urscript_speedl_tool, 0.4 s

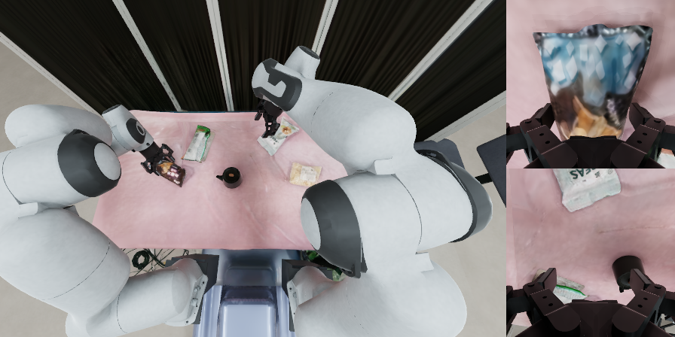R 22 657 452, -40 91 -13, 32 0 -95, 85. L -434 831 346, 25 92 -31, 53 14 84, 85. Camera 851, -1 93 38, 100 1 0

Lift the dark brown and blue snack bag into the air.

speedl(in_tool([0.000, 0.000, 0.000, 0.00, 0.00, 0.00]), a=5) # right
rq_move(0) # right
speedl(in_tool([0.000, 0.000, -0.001, 0.00, 0.00, 0.00]), a=5) # left
rq_move(0) # left
